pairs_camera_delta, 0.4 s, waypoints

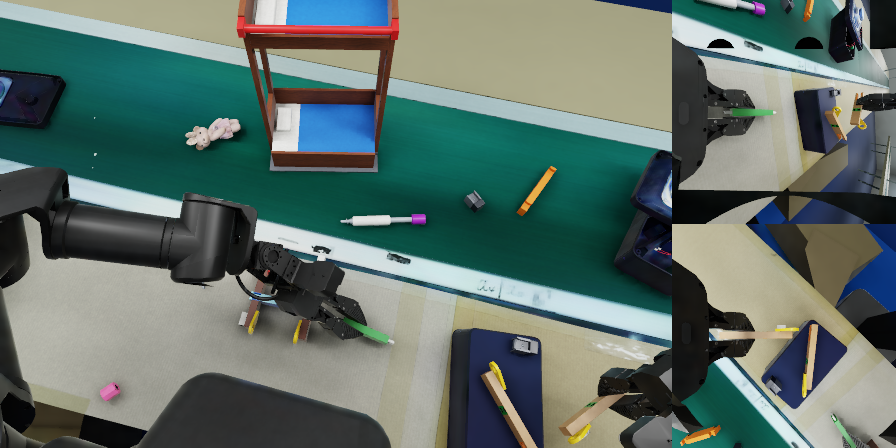R 424 262 691, 1 40 92, -53 -78 34, 14. L 37 189 838, 64 52 57, -39 85 -35, 14. Camera 881, 0 -39 -92

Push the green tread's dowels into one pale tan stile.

R: position x=-108 y=-38 z=-14 rotation rx=+0.5 ry=-2.1 rz=-4.7 grip=-14 | L: position x=-10 y=-4 z=+5 rotation rx=-1.7 ry=+8.9 rz=+19.3 grip=-14
